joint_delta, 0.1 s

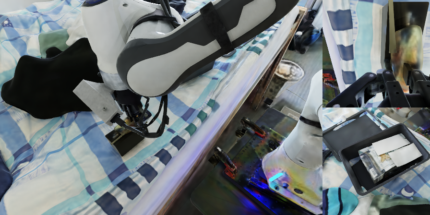R joints 32 -4 7 -129 1 123 128, 385 316 88, -3 -1 -100, 100 -1 -3, 22. Camera 76 495 563, 48 -43 -76, -70 -71 -3

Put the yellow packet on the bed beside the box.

R501506502501492517508478
